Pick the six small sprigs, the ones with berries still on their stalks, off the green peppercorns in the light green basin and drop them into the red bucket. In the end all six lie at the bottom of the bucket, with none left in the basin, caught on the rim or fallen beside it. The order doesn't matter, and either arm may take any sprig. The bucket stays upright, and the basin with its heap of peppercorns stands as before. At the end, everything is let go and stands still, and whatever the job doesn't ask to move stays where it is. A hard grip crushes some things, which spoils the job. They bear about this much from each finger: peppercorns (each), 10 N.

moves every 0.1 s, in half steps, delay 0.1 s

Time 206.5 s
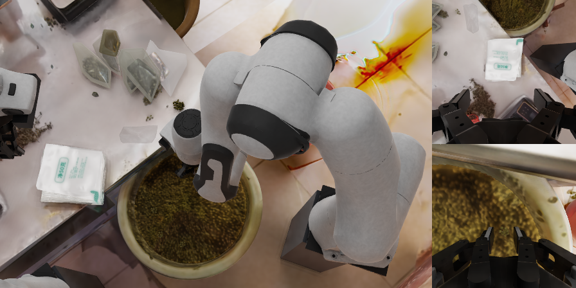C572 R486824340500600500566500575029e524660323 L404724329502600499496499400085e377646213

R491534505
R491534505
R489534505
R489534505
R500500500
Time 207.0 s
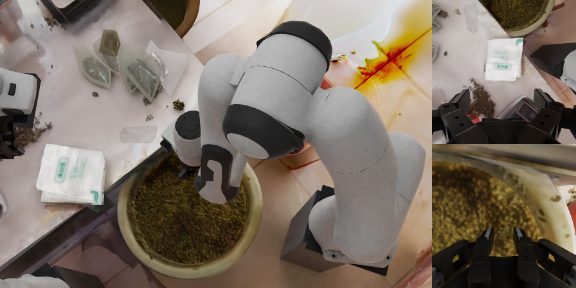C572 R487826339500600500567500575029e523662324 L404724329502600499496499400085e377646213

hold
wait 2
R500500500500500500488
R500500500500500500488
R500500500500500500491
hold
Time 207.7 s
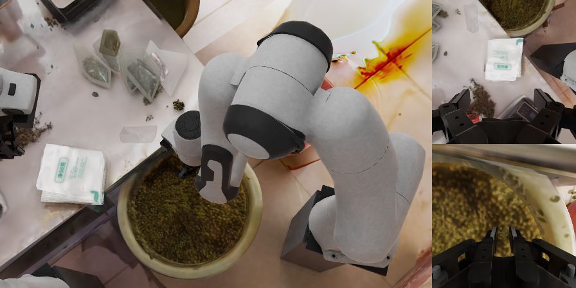C572 R487825339499600501566500575017e523661323 L404724329502600499496499400085e377646213

R500488500
R500476500
R500454500
R502436500
R502444498
R505458497
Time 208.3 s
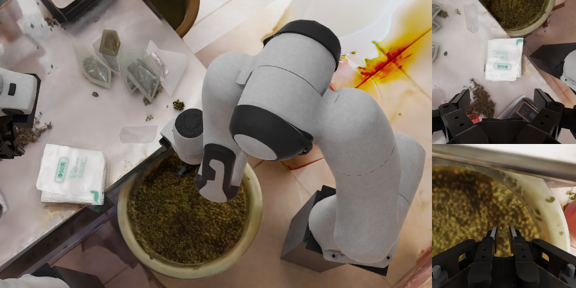C572 R486821340499600501566500575017e526659322 L404724329502600499496499400085e377646213

R507476495
R509490495
R506496497
R505498497
hold
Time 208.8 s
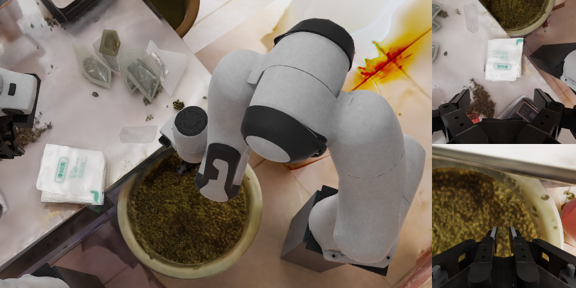C572 R487817339499600501566500575017e529655320 L404724329502600499496499400085e377646213

hold
hold
hold
hold
hold
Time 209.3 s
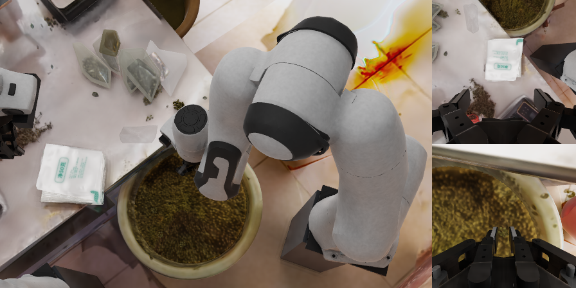C572 R487817339499600500567500574017e531654321 L404724329502600499496499400085e377646213

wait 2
R522490513
R547478527
R588474551
R622472569
R642478580
R648484585
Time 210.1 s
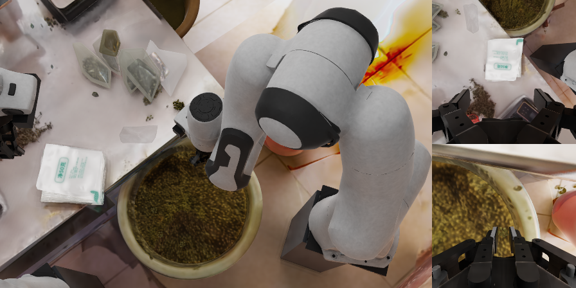C572 R499814347501600500567500574017e537652325 L404724329502600499496499400085e377646213

R643492587
R638500586503496505500
R633510587503496505500
R629516589503496505500
R625530592501496504500
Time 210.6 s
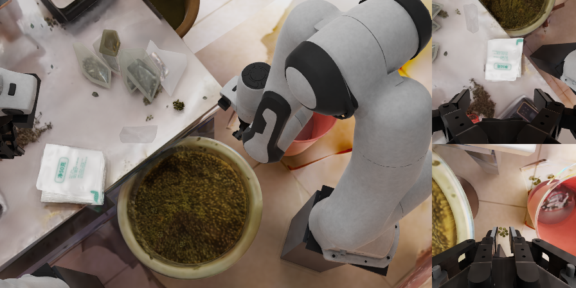C572 R526813364501600500568499574017e551650334 L404724329502600499496499400085e377646213

R622542594501496504500
R616564597
R611580600501496504500
R598608594501496504500
R586628591502496502500
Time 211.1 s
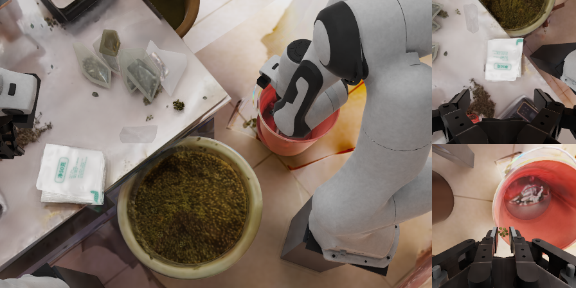C572 R551818380501600500568500573017e563655346 L404724329502600499496499400085e377646213

R561638571502494502500
R539642554502494502500
R517626535502494502500
R505606523504494503500
R501572518504494503500
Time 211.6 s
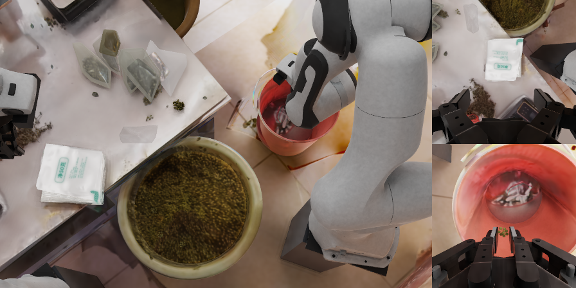C572 R562837390500600498568501573017e567671362 L404724329502600499496499400085e377646213

R502546516506494501500
R504526515506494501500
R504516515506494501500
R505514511506494501500
R503514510504496501500
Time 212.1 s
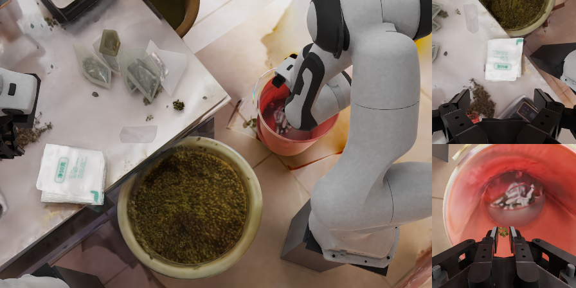C572 R561843391500600499568501573017e567678367 L404724329502600499496499400085e377646213

R503514506
R501512504
R500508502
hold
hold
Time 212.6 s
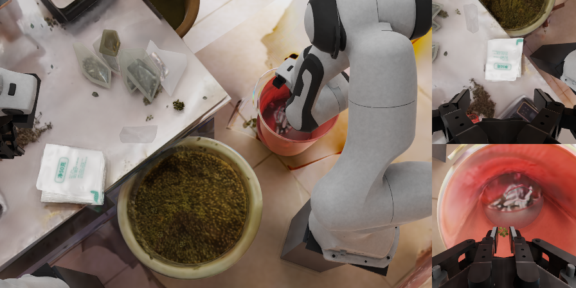C572 R562845392499600500567500575017e566680367 L404724329502600499496499400085e377646213

hold
hold
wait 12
R500492498500500500512
R500486498500498500512
R495460489500494500509
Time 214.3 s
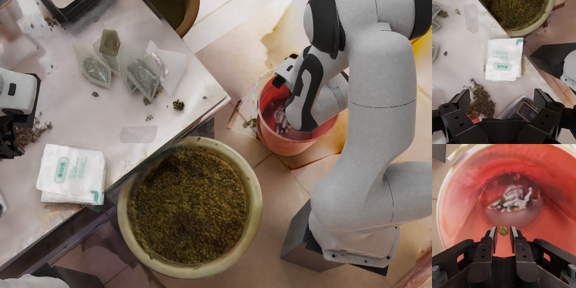C572 R562845392499600501567500575024e566679367 L404724329502600499496499400085e377646213

R490434483500490500500
R470400453498482500500
R452374427498478498500
R427370397496474497500
R412374375497472495500
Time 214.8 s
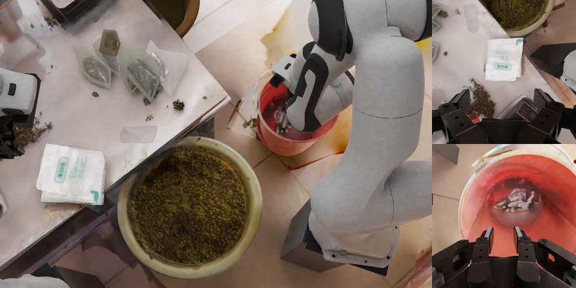C572 R558835390498600502562500578029e566671362 L404724329502600499496499400085e377646213

R402390363497470495500
R398406359499472496500
R396422362499476496500
R393432368499478496500
R393442370501480496500
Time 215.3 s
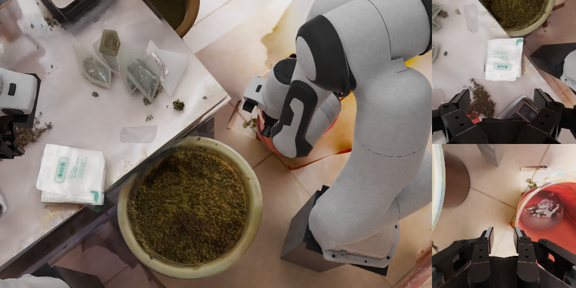C572 R536815365498600500543501590029e555652339 L404724329502600499496499400085e377646213

R391450372501480496500
R393460366501480496500
R394466362500478498500
R400474359500480498500
R405480358501480496500
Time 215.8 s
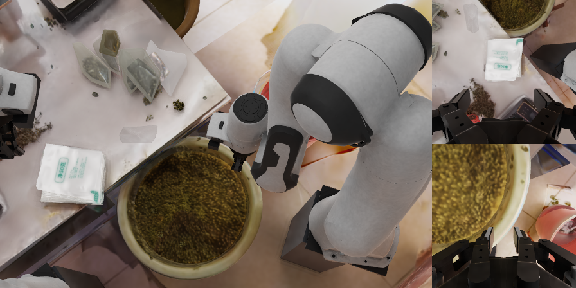C572 R514808340498600500527500596029e549645320 L404724329502600499496499400085e377646213

R409488354501480496500e476494442
R409494352501480496500e469502449
R407504358501478496500
R402514361501478496500
R396534362501478496500
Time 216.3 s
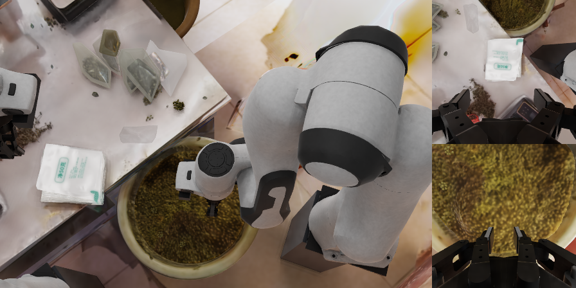C572 R497805311498600500510500599029e543644309 L404724329502600499496499400085e377646213

R392552362501478496500
R405574382499486494500
R420590404499494494500
R445594444501498494500
R463592473501502494500
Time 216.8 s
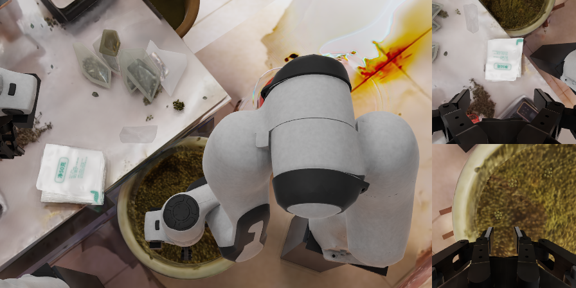C572 R480810288497600500498500600029e531650301 L404724329502600499496499400085e377646213

R477570489
R482548496
R486530496
R489520494
R489514492
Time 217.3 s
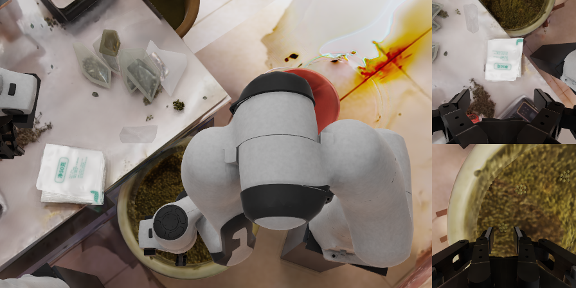C572 R478819287500600500498500600029e521657299 L404724329502600499496499400085e377646213

R491514491
R493514491
R497512495
R498508498
hold
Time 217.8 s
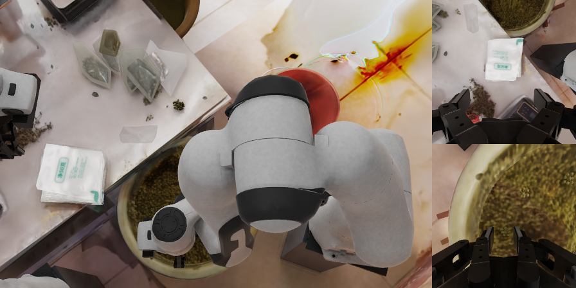C572 R477820285499600500499500600029e520658298 L404724329502600499496499400085e377646213

hold
hold
hold
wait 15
R504504501
R502508502
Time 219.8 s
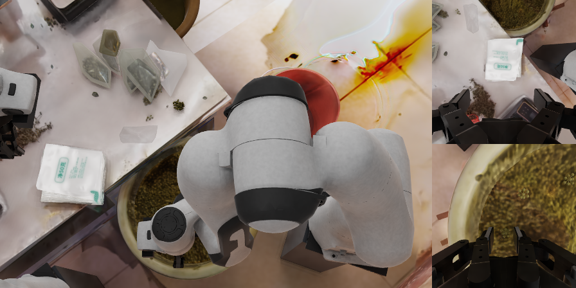C572 R477821286499600500499500600029e519659298 L404724329502600499496499400085e377646213

R500512502
R499518504
R500522502
R498526500
R498530498
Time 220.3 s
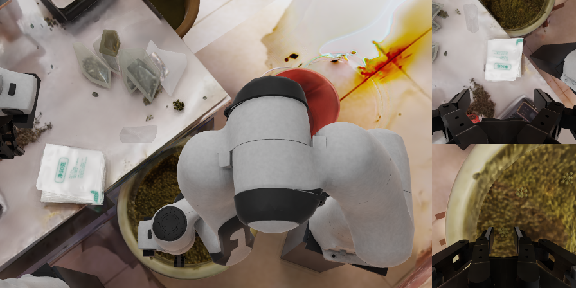C572 R477821286499600500499500600029e519659298 L404724329502600499496499400085e377646213

R499532496
R496532497
R494534497
R490534499
R488534498
